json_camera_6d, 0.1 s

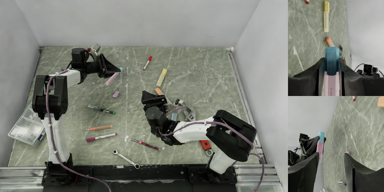R 15 2 953, -3 -74 67, 30 63 71, 44. L -133 -125 1049, 88 -20 44, 35 -37 -86, 23. Camera 950, 3 -52 -85
{"right": {"position": [0.015, 0.002, 0.953], "rotation": [0.954, -0.219, -0.203, 0.297, 0.634, 0.714], "gripper": 0.044}, "left": {"position": [-0.133, -0.125, 1.049], "rotation": [-0.332, -0.907, 0.259, 0.348, -0.373, -0.860], "gripper": 0.023}}

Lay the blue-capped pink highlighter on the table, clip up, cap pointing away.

{"right": {"position": [0.042, 0.021, 0.968], "rotation": [0.875, -0.381, -0.300, 0.484, 0.650, 0.586], "gripper": 0.044}, "left": {"position": [-0.164, -0.143, 1.058], "rotation": [-0.347, -0.931, 0.115, 0.478, -0.280, -0.833], "gripper": 0.000}}
